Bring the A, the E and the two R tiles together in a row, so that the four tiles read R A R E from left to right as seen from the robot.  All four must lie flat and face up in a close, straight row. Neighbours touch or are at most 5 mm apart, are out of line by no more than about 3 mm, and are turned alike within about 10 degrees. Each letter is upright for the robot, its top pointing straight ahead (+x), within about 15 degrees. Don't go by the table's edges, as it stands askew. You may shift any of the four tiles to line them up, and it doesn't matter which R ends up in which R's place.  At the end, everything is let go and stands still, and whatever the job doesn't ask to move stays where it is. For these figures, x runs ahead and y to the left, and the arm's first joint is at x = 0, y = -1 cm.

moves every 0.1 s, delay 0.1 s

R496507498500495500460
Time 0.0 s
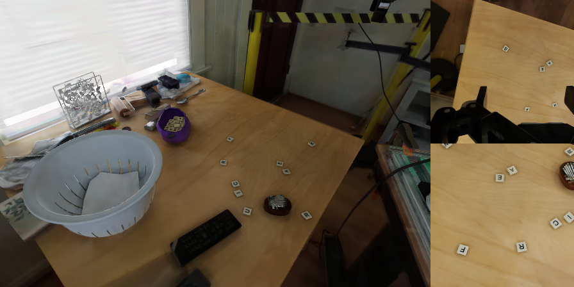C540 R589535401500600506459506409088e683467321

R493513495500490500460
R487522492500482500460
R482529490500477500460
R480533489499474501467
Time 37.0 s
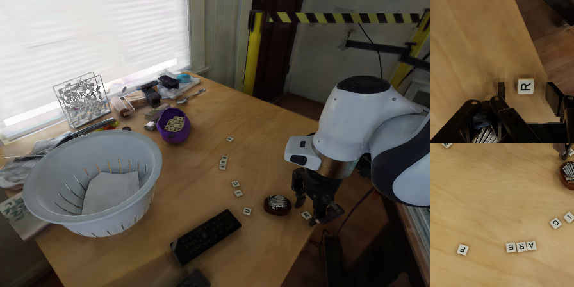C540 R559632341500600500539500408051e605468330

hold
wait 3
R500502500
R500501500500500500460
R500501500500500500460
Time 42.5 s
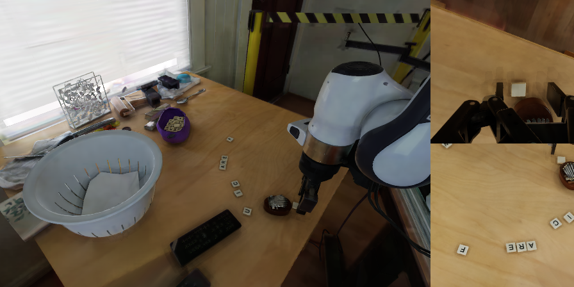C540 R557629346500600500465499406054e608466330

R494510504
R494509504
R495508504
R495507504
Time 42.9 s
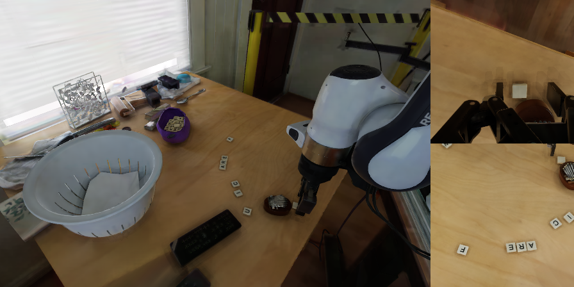C540 R556630346500600500465500406054e606467330

R495506504
R495506503
R496506503
R497505502
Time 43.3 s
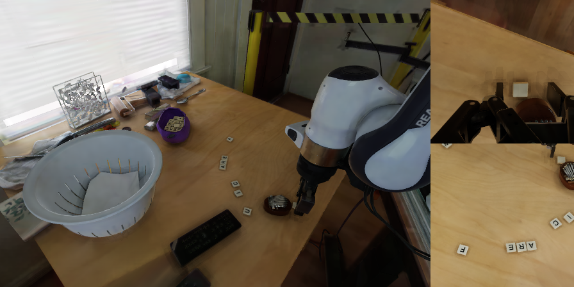C540 R555631346500600500465500406054e605468329

R499503501
hold
hold
hold
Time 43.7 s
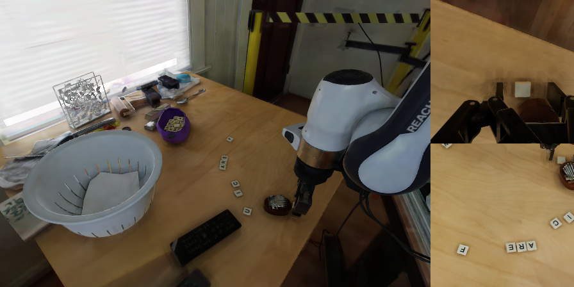C540 R555632347501600501465501406054e603469329

R500498499
R500498499
R500498499
R500498499
R501498499
R501498499
R501498499
R501498499
R501498499
R501498499
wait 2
R502500500
R502500500
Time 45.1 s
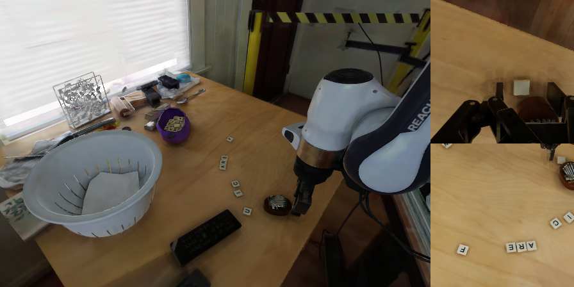C540 R555632347500600501465501406054e604468329

hold
hold
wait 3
R502501501500500500491
R504502501500500500491
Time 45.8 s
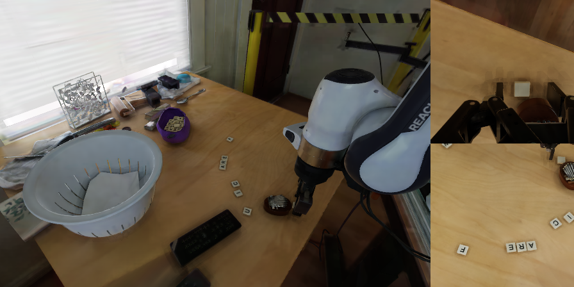C540 R555632347500600501465501406052e604468329

R504503501500500500481
R502503502500500500488
R501502502500500500490
R499502502
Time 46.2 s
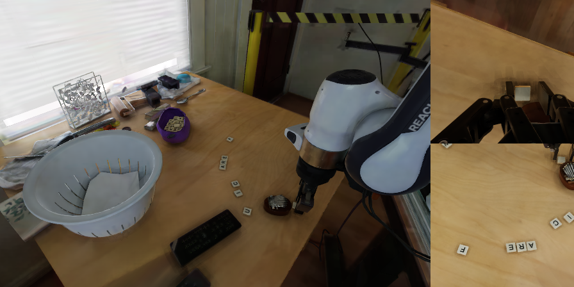C540 R556632347501600500465500406033e604468329

R499502502
R499502502
R499502502
R499502502
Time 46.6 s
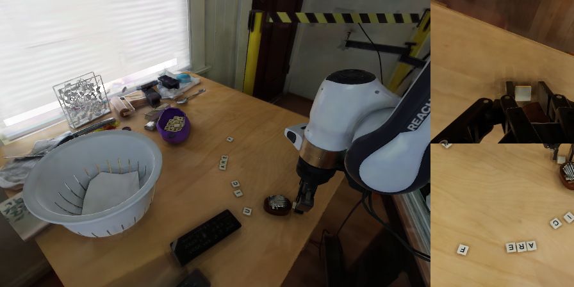C540 R556632347501600500465500406033e604468330

R499502501
hold
hold
hold
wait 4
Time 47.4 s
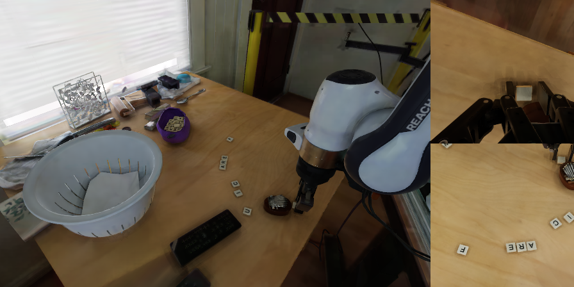C540 R556632347501600500465500406033e603468330

hold
hold
hold
hold
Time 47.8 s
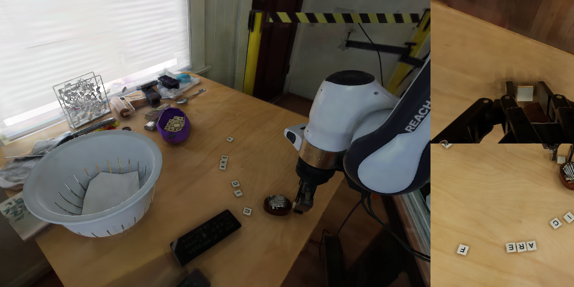C540 R556633347501600500465501406033e603469330

hold
hold
hold
R501499500500500500467
R501499500500500500467
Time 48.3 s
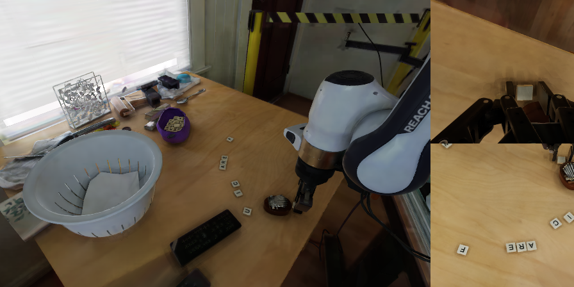C540 R556633347501600500465501406031e603469330

R501500500500500500469
R501500500500500500479
R501496500500500500483
R501493500500500500483
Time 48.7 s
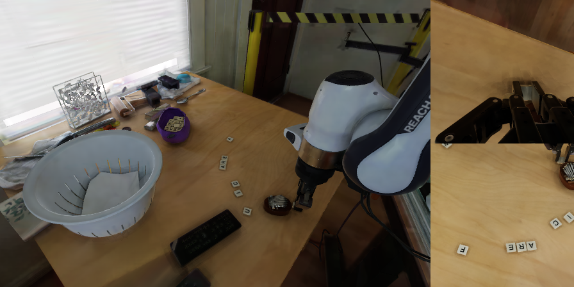C540 R556633347501600500465501406018e603469330

R501490504500495500483
R501488508500489500490
R501487513499482500490
R502486517499477500490
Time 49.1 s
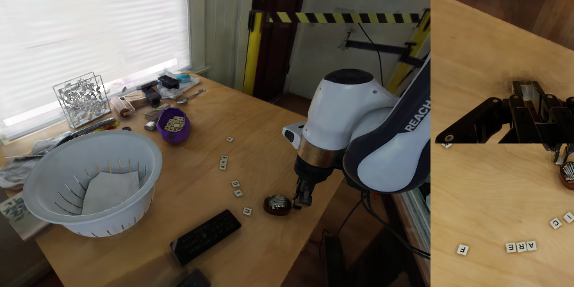C540 R555632350500600502473502404018e603469330

R503487520498475499490
R503488522498473499490
R502489523498473499490
R500489522497472499490
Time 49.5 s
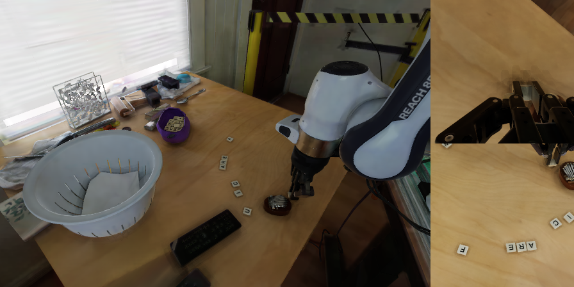C540 R554630357499600503498503400018e604468334

R497490522497472499490
R494491521497472498490
R491492521497472498490
R490493521498472498490
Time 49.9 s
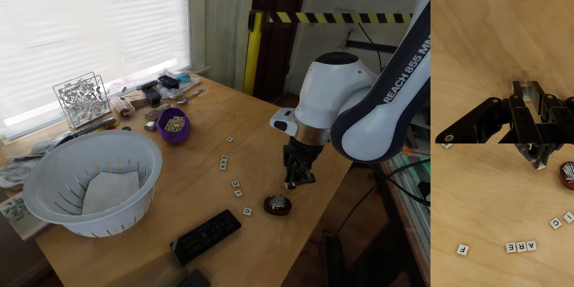C540 R553629364499600502525503403018e604468338

R488495523498472499490
R487497524498472498490
R486500526498472498490
R485502527499471498490
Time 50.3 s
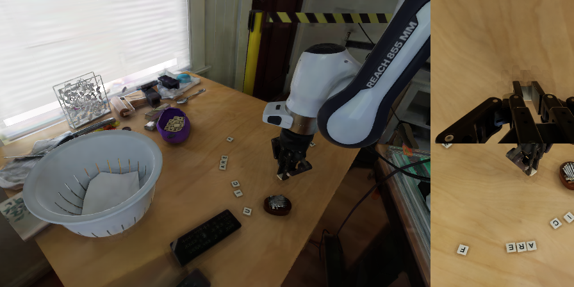C540 R549628371498600501551502414018e604468343

R483504528499471498490
R482505528499471497490
R481506528499472497490
R480507529499473497490
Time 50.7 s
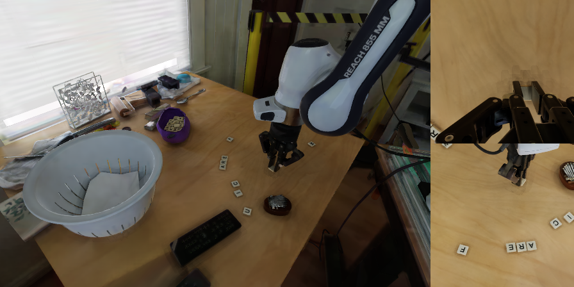C540 R543628380498600501573502431018e602470347

R482507525499477497490
R484507521499481498490
R490508513499487498490
R495508507499492498490
